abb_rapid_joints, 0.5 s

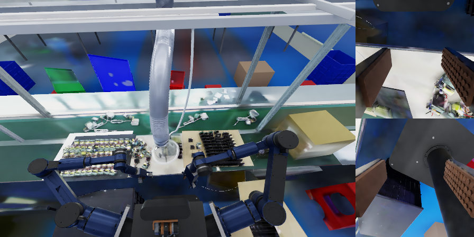R joints 27 52 -122 -61 -66 -23, 208 -103 180, -10 16 -98, -86 -51 1, 60. L joints -8 27 -128 85 -59 -82, 271 176 141, 13 -28 -95, 2 96 -28, 53. Camera -82 -44 1189, 65 -1 -76, -4 -100 -2
T_ROB_R: MoveAbsJ [26.8,52.1,-121.8,-61.4,-65.8,-22.7], vmax, fine, tool0;
T_ROB_R: g_MoveTo 59.8;
T_ROB_L: MoveAbsJ [-8.2,27.1,-128.0,84.9,-59.0,-81.8], vmax, fine, tool0;
T_ROB_L: g_MoveTo 53.1;

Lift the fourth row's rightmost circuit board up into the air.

T_ROB_R: g_MoveTo 61.1;
T_ROB_L: MoveAbsJ [-7.2,25.6,-127.9,85.2,-58.7,-82.9], vmax, fine, tool0;
T_ROB_L: g_MoveTo 54.2;
